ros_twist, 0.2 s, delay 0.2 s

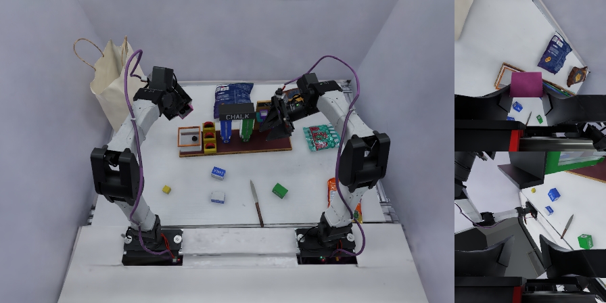R 303 -90 249, -9 88 -46, 1 -46 -89, 59. L 446 210 210, 65 -5 -76, 47 -76 45, 57. Camera -171 40 954, 49 0 -87, -1 -100 0

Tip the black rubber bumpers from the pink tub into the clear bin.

right_twist: {linear: {x: 0.000, y: 0.000, z: 0.000}, angular: {x: 0.00, y: 0.00, z: 0.00}}
right_gripper: {position: 0.059}
left_twist: {linear: {x: 0.000, y: 0.002, z: -0.002}, angular: {x: 0.00, y: 0.00, z: 0.00}}
left_gripper: {position: 0.044}
